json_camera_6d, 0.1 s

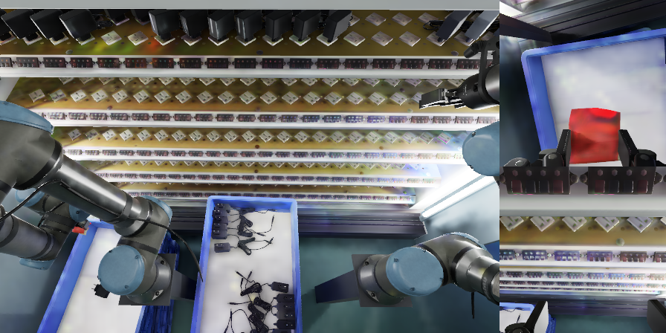R 486 -160 688, -1 -1 100, 100 -1 1, 88. L -667 230 1046, -6 49 87, 97 25 -7, 45. Camera 956, -1 -48 -88
{"right": {"position": [0.486, -0.160, 0.688], "rotation": [-0.013, -1.000, -0.007, 1.000, -0.013, 0.011], "gripper": 0.088}, "left": {"position": [-0.667, 0.230, 1.046], "rotation": [0.253, -0.837, 0.486, 0.965, 0.251, -0.071], "gripper": 0.045}}

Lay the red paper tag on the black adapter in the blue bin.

{"right": {"position": [0.486, -0.160, 0.688], "rotation": [-0.013, -1.000, -0.007, 1.000, -0.013, 0.011], "gripper": 0.088}, "left": {"position": [-0.718, 0.305, 1.071], "rotation": [0.282, -0.817, 0.502, 0.957, 0.273, -0.093], "gripper": 0.005}}
